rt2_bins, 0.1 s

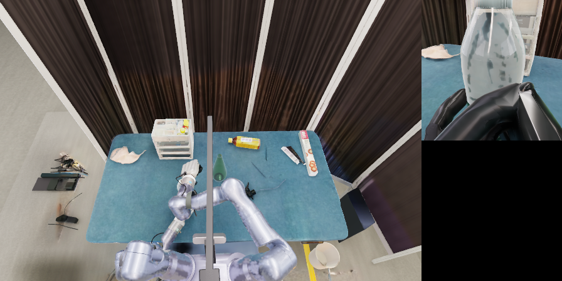R 393 85 249, 0 0 -100, 97 25 0, 46, tips -20 89 121, -35 127 143, -30 78 86, -50 76 81, -58 75 62. L 374 145 119, 90 41 -14, 41 -91 1, 57, tips 11 83 124, 25 132 144, 26 79 86, 39 79 72, 57 73 66. Camera -123 -21 1310, 57 3 -82, 3 -100 -1

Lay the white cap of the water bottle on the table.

0 127 137 127 128 128 128 115 128 128 128 128 128 128 128 128 128 128 128 128 128 128 128 128 128 126 128 128 128 225 128 128 128 128 128 128 128 128 128 128 128 128 128 128 128
